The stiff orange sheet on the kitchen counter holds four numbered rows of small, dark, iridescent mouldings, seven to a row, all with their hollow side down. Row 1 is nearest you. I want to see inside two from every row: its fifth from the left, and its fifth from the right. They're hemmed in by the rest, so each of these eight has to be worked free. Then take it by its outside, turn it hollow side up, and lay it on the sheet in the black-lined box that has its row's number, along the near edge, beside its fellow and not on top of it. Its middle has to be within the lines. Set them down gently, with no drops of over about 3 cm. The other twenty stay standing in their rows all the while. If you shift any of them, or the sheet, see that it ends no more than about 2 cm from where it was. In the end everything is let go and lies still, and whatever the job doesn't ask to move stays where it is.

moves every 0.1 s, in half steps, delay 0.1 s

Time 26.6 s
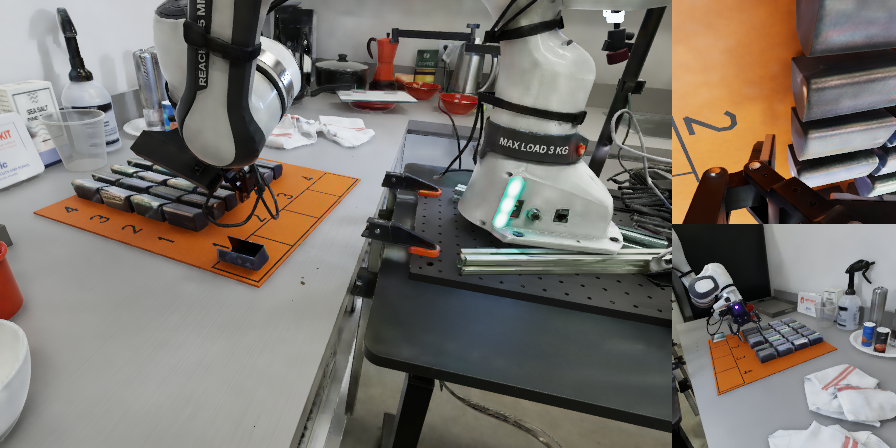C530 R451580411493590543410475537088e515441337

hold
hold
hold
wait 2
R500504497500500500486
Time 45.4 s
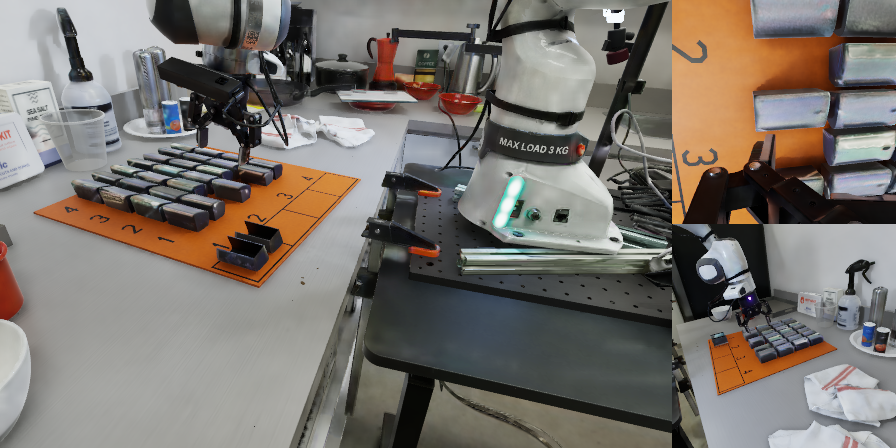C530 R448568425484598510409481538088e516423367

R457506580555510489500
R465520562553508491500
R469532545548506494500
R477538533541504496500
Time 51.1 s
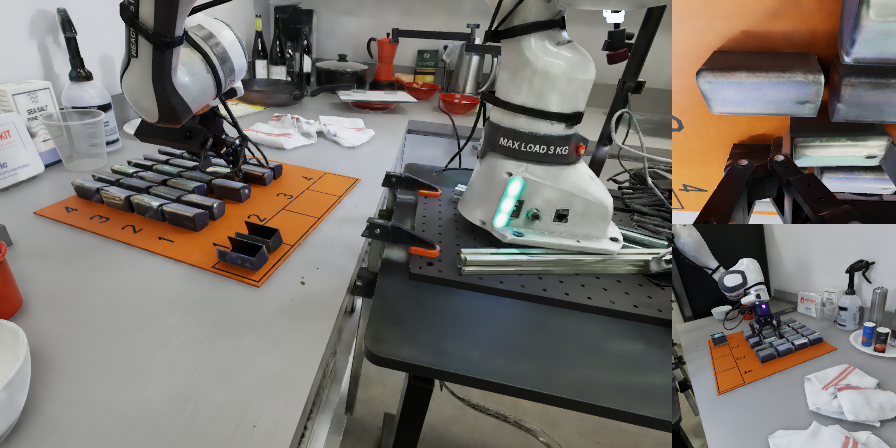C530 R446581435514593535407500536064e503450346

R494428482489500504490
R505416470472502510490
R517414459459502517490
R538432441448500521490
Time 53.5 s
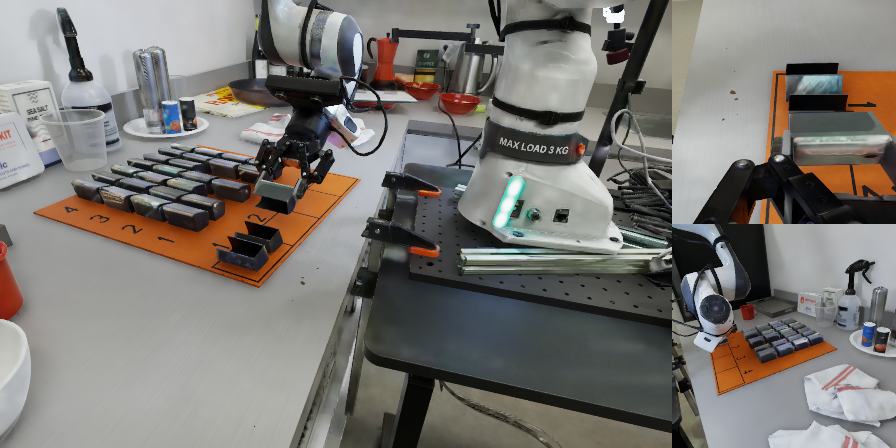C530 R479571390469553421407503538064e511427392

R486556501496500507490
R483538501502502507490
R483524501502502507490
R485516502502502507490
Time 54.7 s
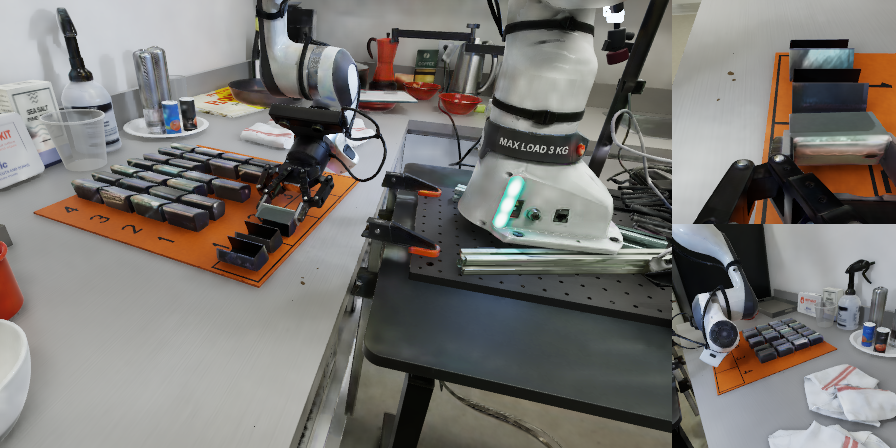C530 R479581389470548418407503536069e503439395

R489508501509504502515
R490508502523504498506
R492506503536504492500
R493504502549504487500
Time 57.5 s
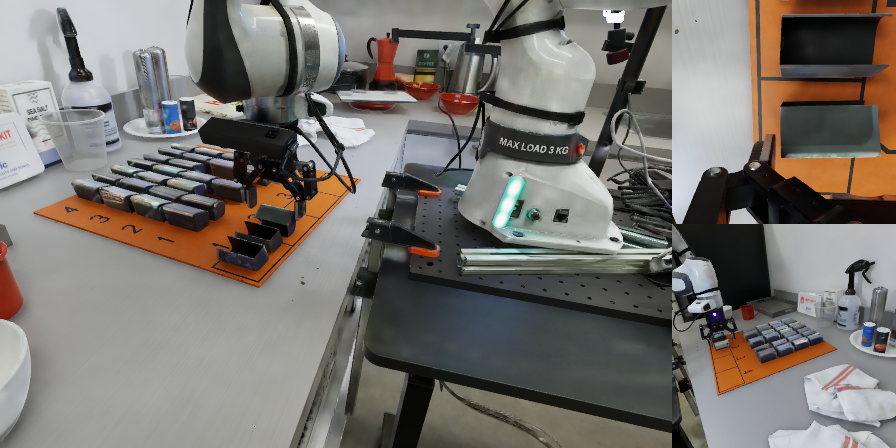C530 R479581393500600501408500538088e523422353

R499496492
R500498494
hold
hold
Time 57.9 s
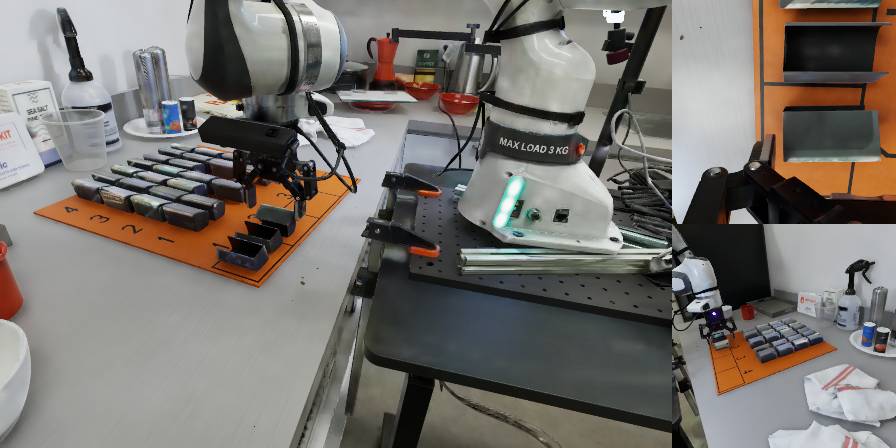C530 R478581392500600500407500538088e523421354

hold
hold
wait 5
R503502497500494500500
R507502492500490500500
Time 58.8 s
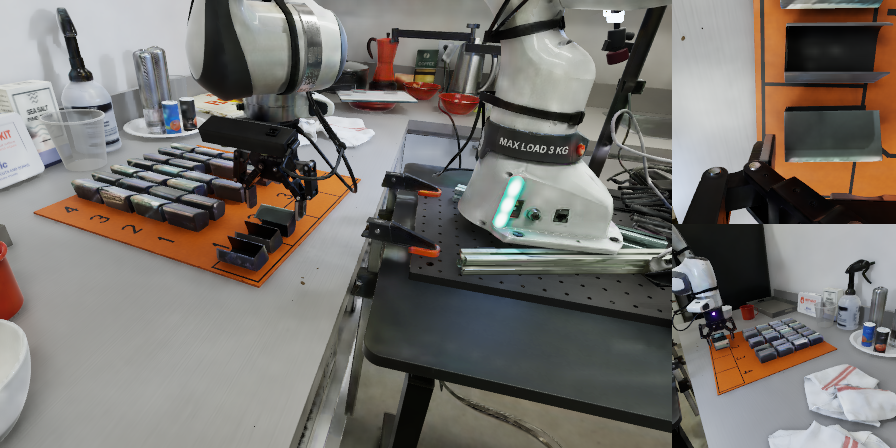C530 R479581392500600500407500538088e523421354

R505502494500492500482
R505502497500496500482
R504500498500498500467
R503498500500500500476
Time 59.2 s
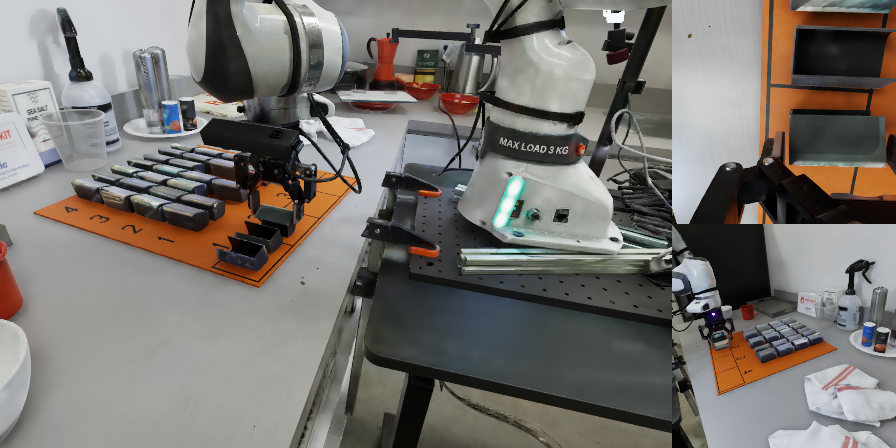C530 R479581391500600500406500534071e523421354

R503494500499500502485
R503490500497500500488
R501486498485500505488
R501482498470500511488
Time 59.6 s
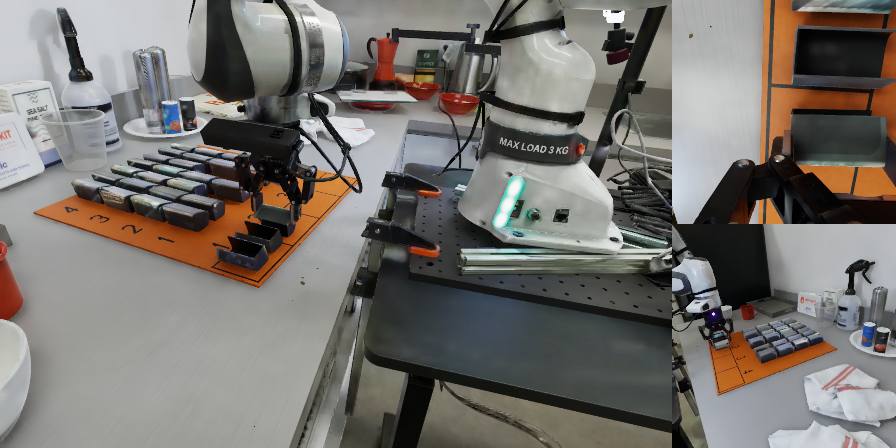C530 R479581391500600500406500534064e523421355

R501482496454502516490
R498484493445504521490
R494484489441504523490
R488486484442504524490
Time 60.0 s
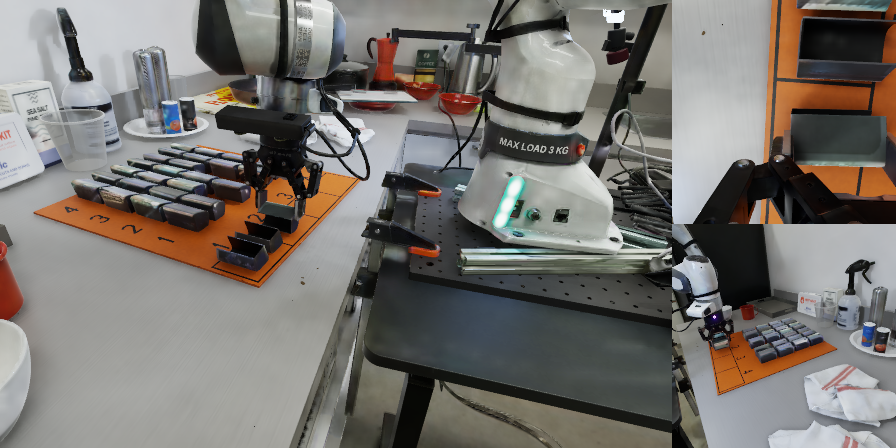C530 R481580392495598482406501534064e523418364

R486490480442504524490
R483492480445504524490
R482496481446504525490
R481502489448506524490
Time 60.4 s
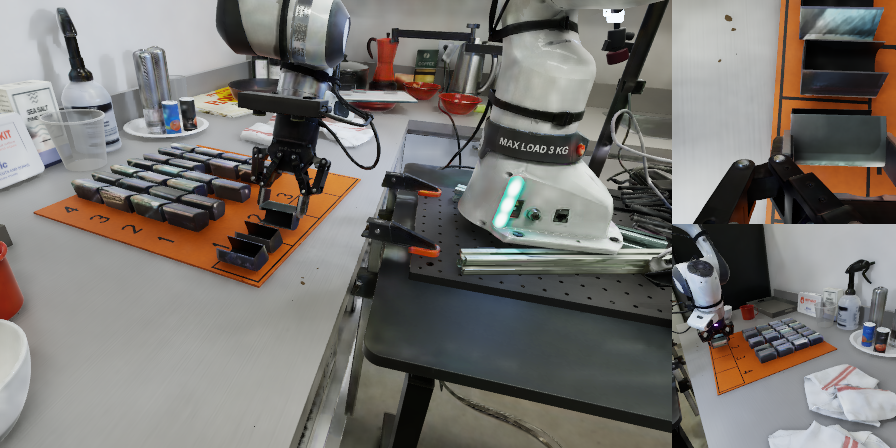C530 R481578389484588454406501535064e521417376

R481510491448506524490
R483516496448504521490
R484524497449504519490
R485530495449502519490
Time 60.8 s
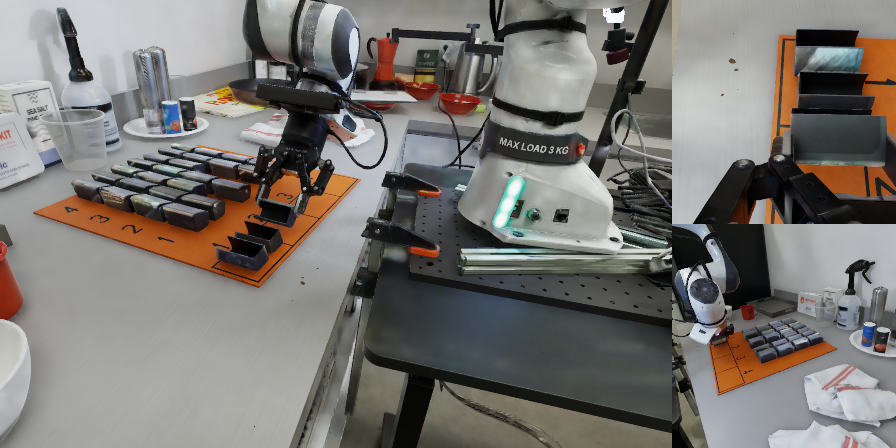C530 R480576387473569433407499537064e516422386

R488536492454502516490
R491540492460500513490
R492538493472498508490
R492532493482498503490
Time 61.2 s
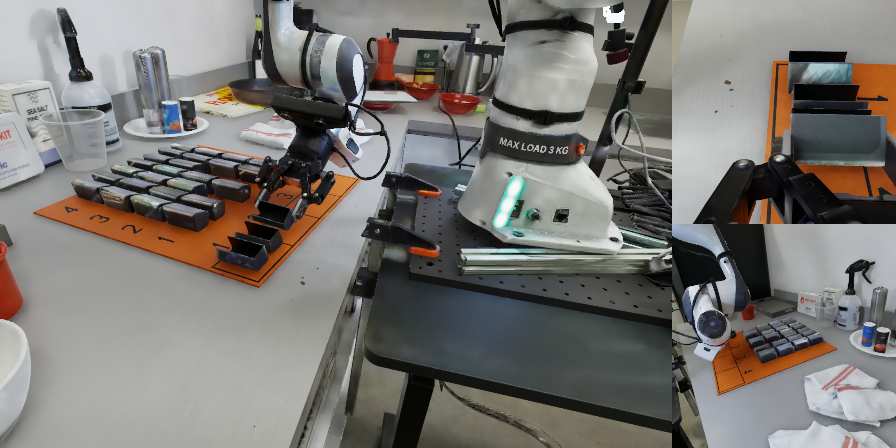C530 R479578387465550421408498539064e507432395

R492526493490496499490
R491518492494498498490
R492514493
R494512495
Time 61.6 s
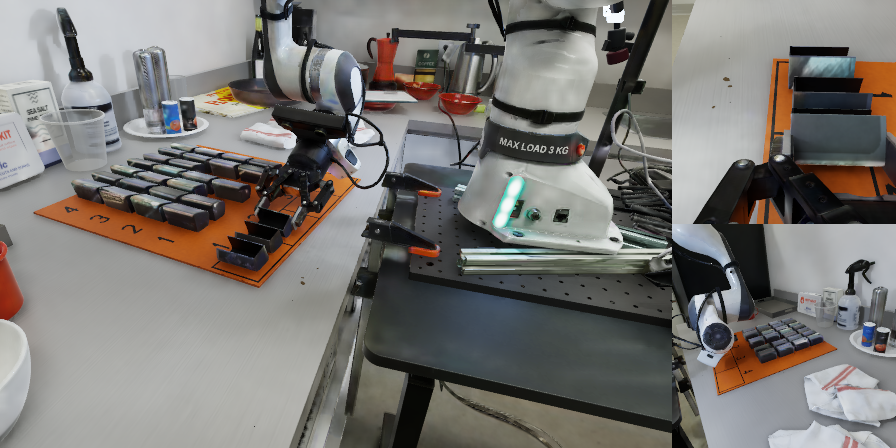C530 R478581386466547418408499538064e504437397

R497514497496500499524
R497514497496500499524
R497514497496500499524
R497512497497500497515
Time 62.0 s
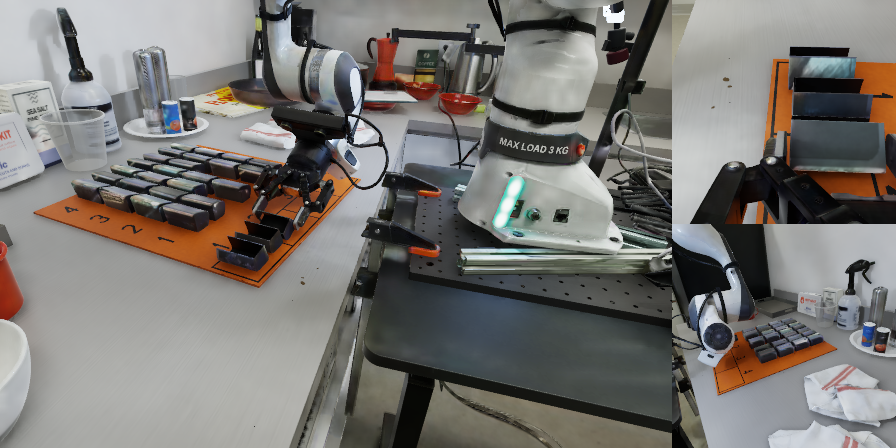C530 R478581386466547418407498538077e504438397

R496512499497500497506
R496512499
R496510499
R497506500
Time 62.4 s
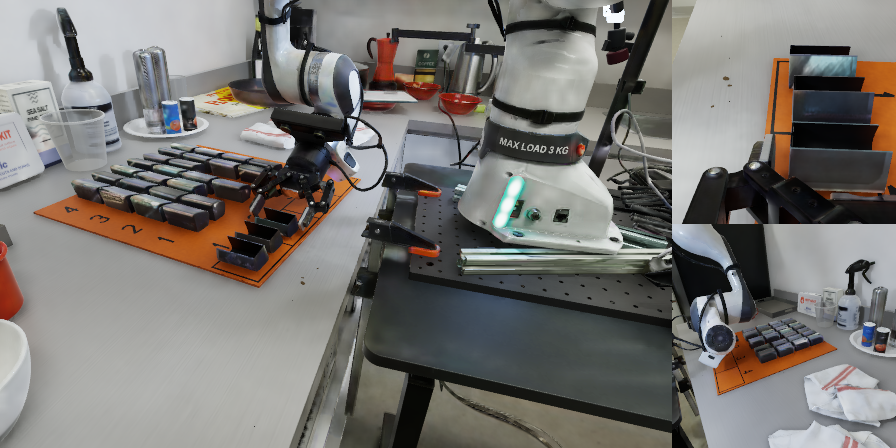C530 R478582386466546418407499537088e503439397

hold
hold
R498496499
R500496500
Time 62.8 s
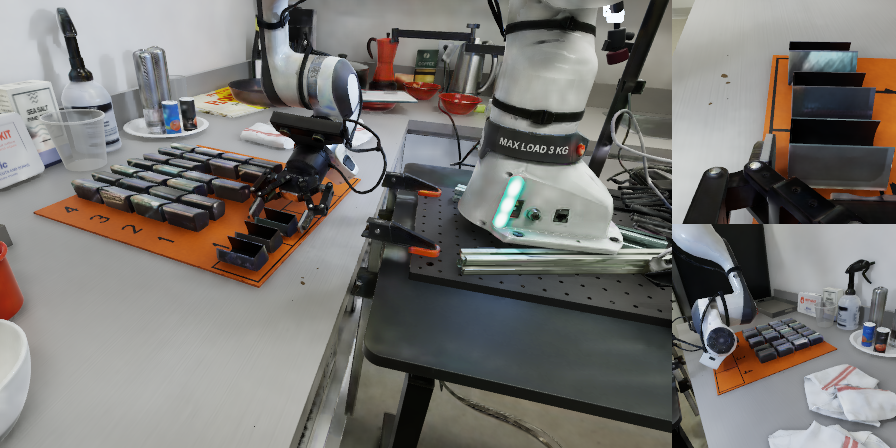C530 R478583386466545417407499537087e502441397

R500496503
R500496503
R502496501
R500496500
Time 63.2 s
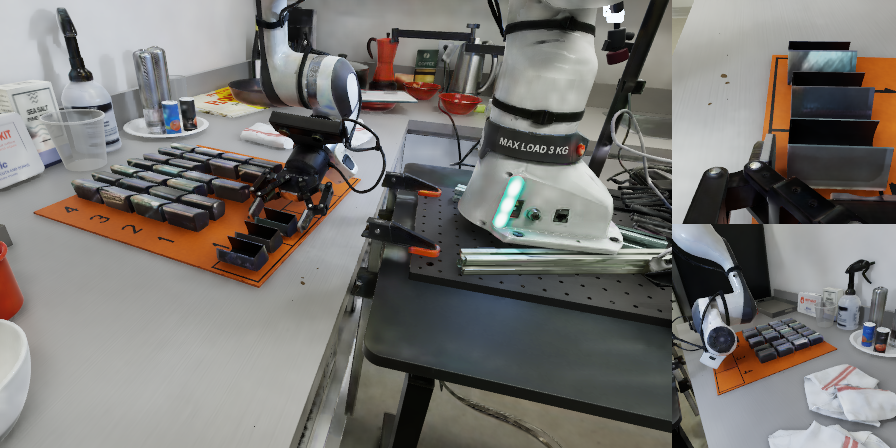C530 R478583386467546418407500538087e502440396

R501496498
R501496498
R501476498510500498500
R501454498520500496500
R501428498536500492500
R500406497548502491500
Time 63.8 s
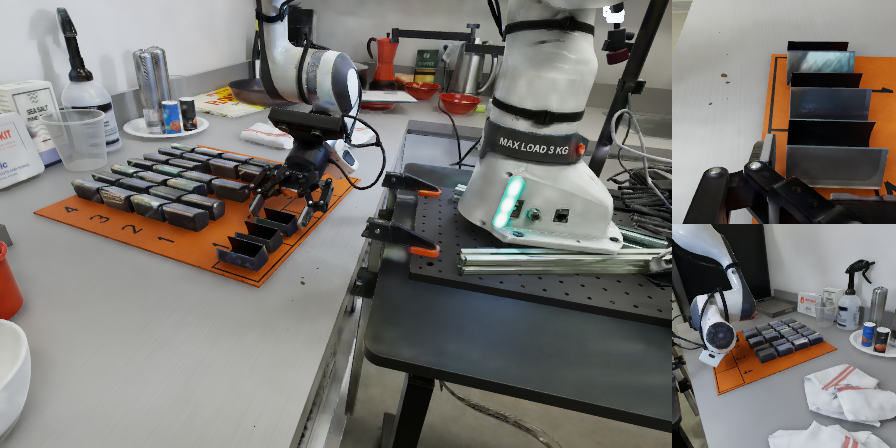C530 R478581387467550420407500537087e504436394

R494406498555502489500
R489414498556504490500
R474440515553504491500
R460464531553504491500
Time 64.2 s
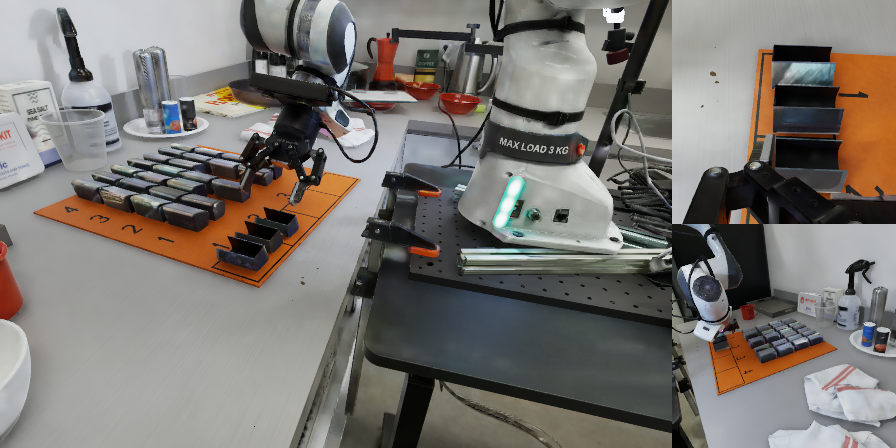C530 R474571388470571437408495538087e519419383

R445482551555504489500
R436496561556502488500
R450500549543500490500
R441504552543500490500
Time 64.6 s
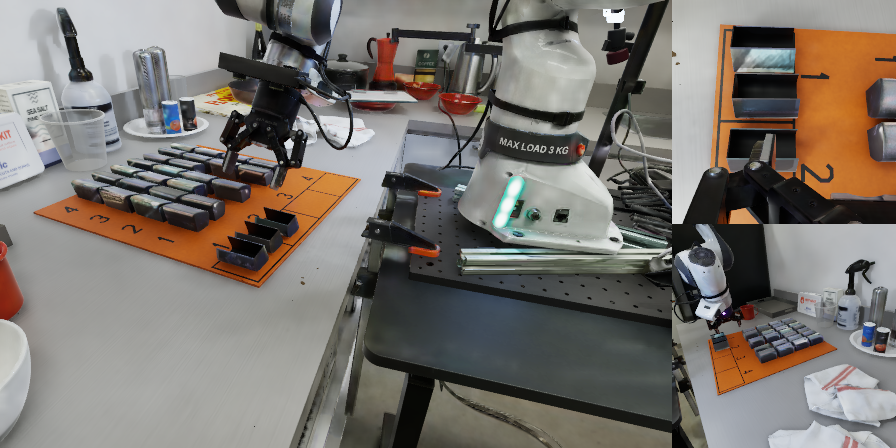C530 R466567393472586458409490540087e528413378

R438506560546500490500
R447510555539498489500
R439514555542500489500
R431516562549502487500
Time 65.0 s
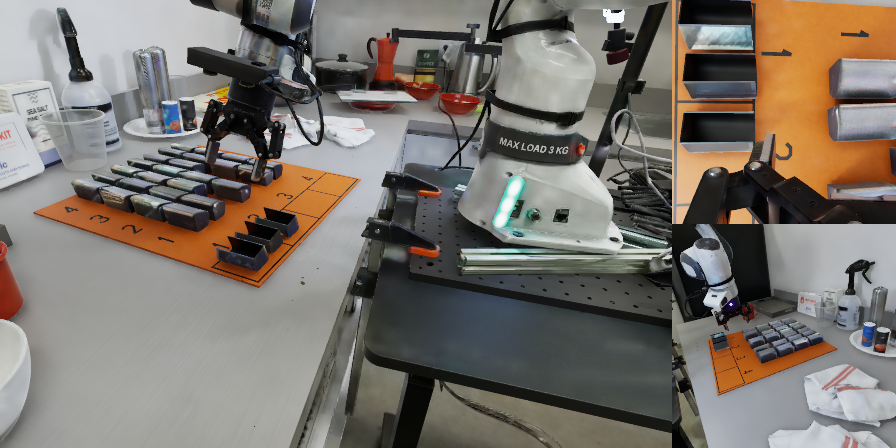C530 R458566399475593474409486540087e527414373

R441516555542500489500
R435516557546500490500
R428514565550502488500
R439512561543502490500
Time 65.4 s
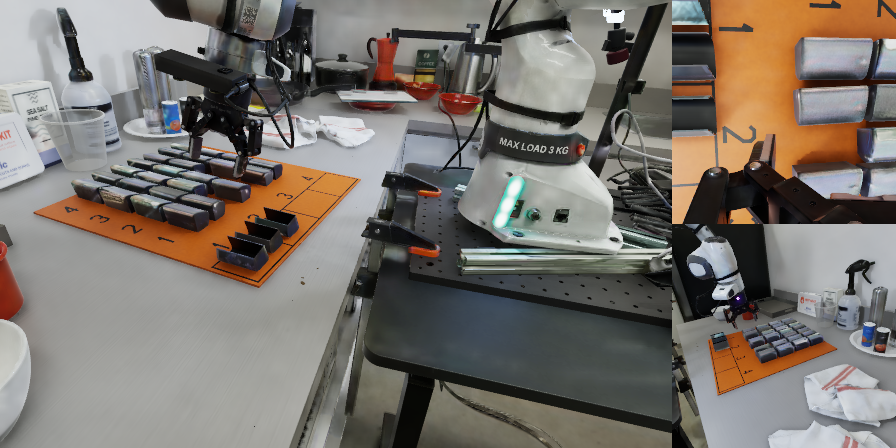C530 R450566404479597492410484540087e523418366

R431512562548502491500
R425512568552504489500
R427516569559504487500
R431520564563506486500
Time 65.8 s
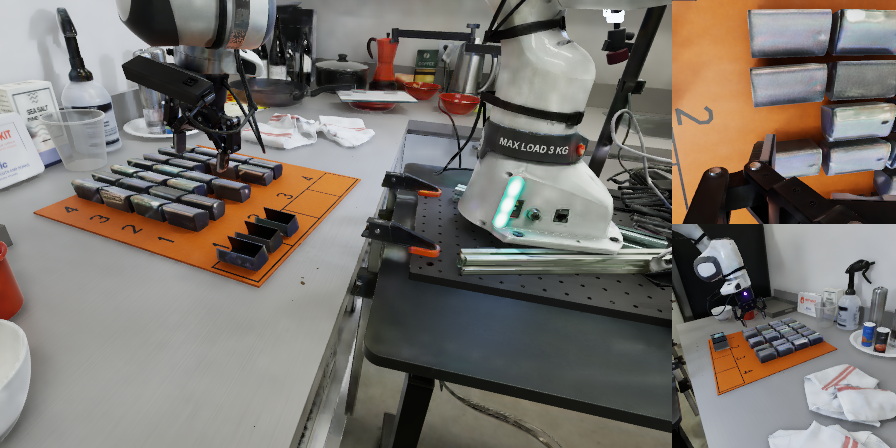C530 R441566411484598511411481540087e518426355

R450542549557504486500
R466554536549502487500
R480560533539500489500
R487550531529500491500
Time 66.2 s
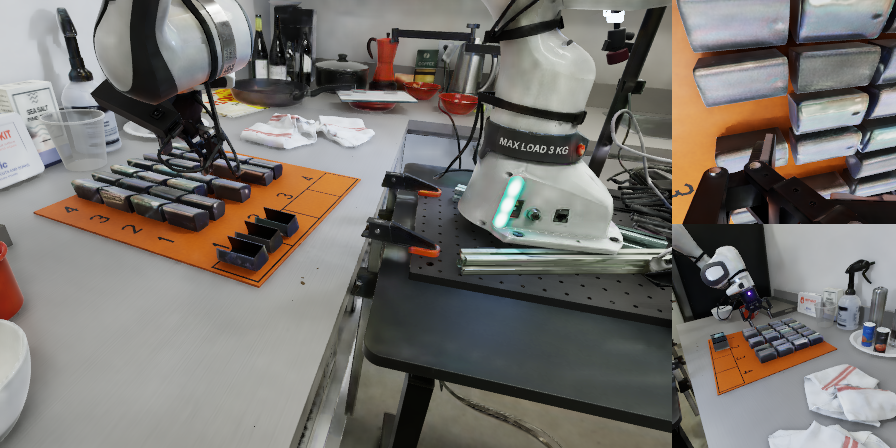C530 R435570415489593534412475540087e514440338

R488540529518498492500
R489532525511496494500
R490526518505496494500
R491528513502496494500
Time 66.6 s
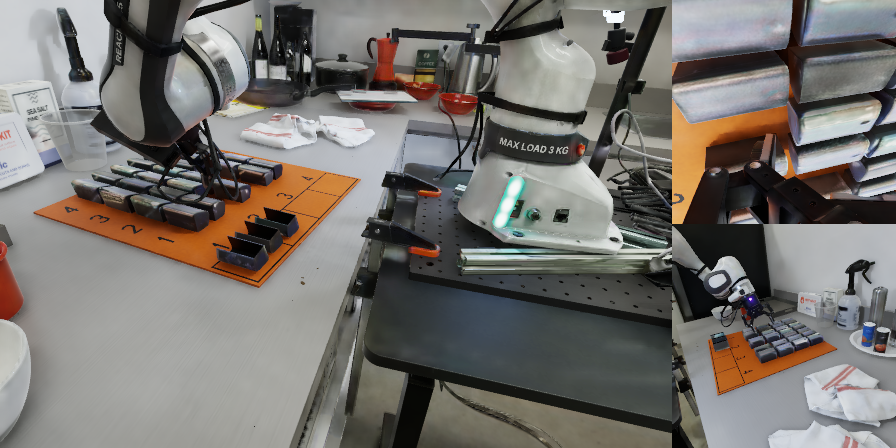C530 R435575417491590543412473538087e512450332

R494530510502496494500
R495534509500496494500
R496536507500496494500
R495532506500496494500
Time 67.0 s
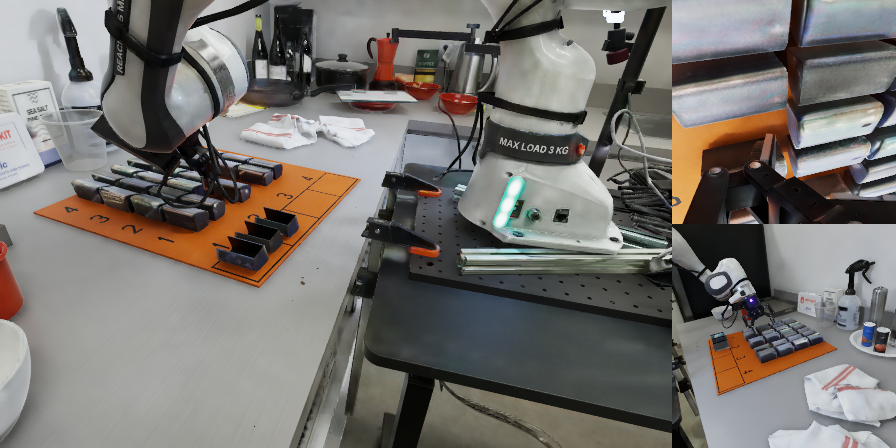C530 R434577418491589544412473538087e512452331

R493526508501494496500
R492522506501494496500
R493520505500494497500
R493520505500496497500
